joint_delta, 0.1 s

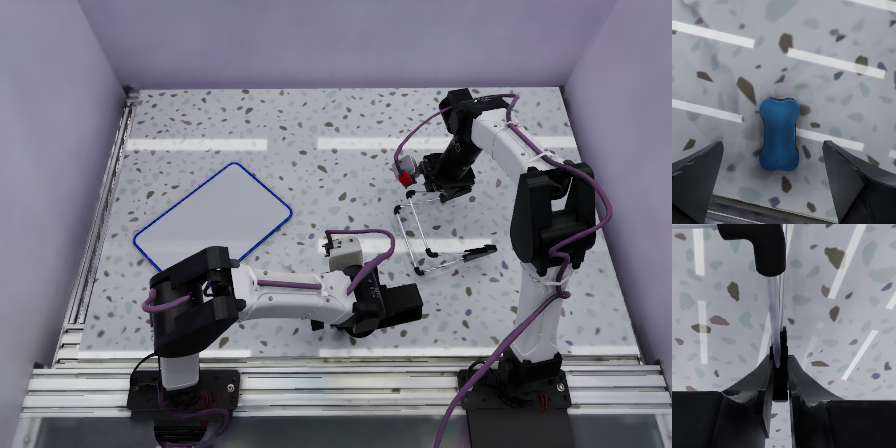R joints 12 118 96 -66 -12 -91, 394 -214 76, -1 22 -98, 97 23 4, 13. L joints -77 105 70 -57 -39 -91, 151 14 59, 61 17 -78, 24 -97 -2, 82. Camera -185 28 969, 49 0 -87, 0 -100 0

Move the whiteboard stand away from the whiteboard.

R494508467478488380487 L502516465566495522501
